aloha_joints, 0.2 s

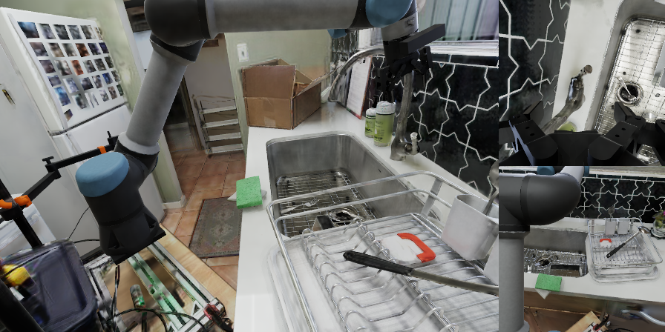R joints -224 -54 60 -112 -85 -280, 690 -440 260, 26 -12 -96, -80 52 -28, 85. Camera -88 -652 435, 58 69 -44, 71 -69 -14
[-3.903, -0.942, 1.052, -1.957, -1.478, -4.890, 1.00]

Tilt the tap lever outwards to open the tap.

[-3.903, -0.950, 1.054, -1.958, -1.479, -4.890, 1.00]
